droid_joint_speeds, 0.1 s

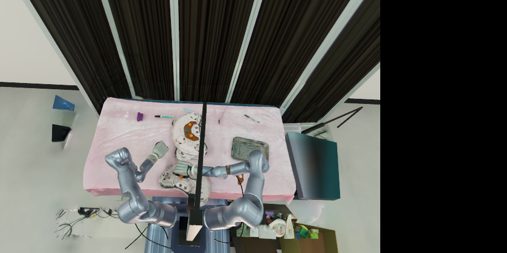R joints 65 -91 19 -102 -27 20 -81, 263 61 81, -38 10 -92, 25 97 0, 16, tips -18 97 114, -36 116 137, -40 79 98, -50 82 79, -68 78 74. L joints -61 -87 19 -92 44 69 56, 428 218 64, 25 27 -93, 74 -68 0, 36, tips -10 90 119, 6 123 141, 15 78 86, 28 81 72, 46 79 68. Camera -146 24 1382, 51 0 -86, 4 -100 3

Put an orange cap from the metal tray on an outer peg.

[-0.05, -0.08, 0.00, 0.07, -0.08, 0.01, -0.01, 0.92, 0.000, 0.000, 0.000, 0.000, 0.000, 0.000, 0.000, 0.000, 0.000, 0.000, 0.000, 0.000, 0.000, 0.000, 0.000, 0.04, -0.09, 0.00, 0.17, 0.02, -0.03, -0.05, 0.67, 0.000, 0.000, 0.000, 0.000, 0.000, 0.000, 0.000, 0.000, 0.000, 0.000, 0.000, 0.000, 0.000, 0.000, 0.000]
